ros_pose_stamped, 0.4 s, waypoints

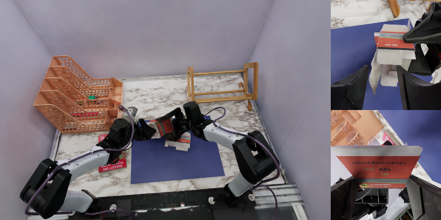R 320 -21 135, 39 74 -55, -63 -22 -74, 81. L 312 41 130, 67 -64 -37, -38 -73 57, 50. Camera -127 -18 934, 56 -2 -83, -7 -100 -2
right_pose: {position: {x: 0.3198, y: -0.0209, z: 0.1350}, orientation: {x: -0.781, y: 0.408, z: -0.004, w: 0.472}}
right_gripper: {position: 0.0814}
left_pose: {position: {x: 0.3120, y: 0.0410, z: 0.1302}, orientation: {x: 0.828, y: -0.040, z: 0.422, w: 0.367}}
left_gripper: {position: 0.0501}

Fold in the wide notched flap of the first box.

right_pose: {position: {x: 0.3163, y: -0.0175, z: 0.1401}, orientation: {x: -0.781, y: 0.399, z: 0.003, w: 0.481}}
right_gripper: {position: 0.0698}
left_pose: {position: {x: 0.2951, y: 0.0698, z: 0.1284}, orientation: {x: 0.829, y: -0.050, z: 0.426, w: 0.360}}
left_gripper: {position: 0.0499}
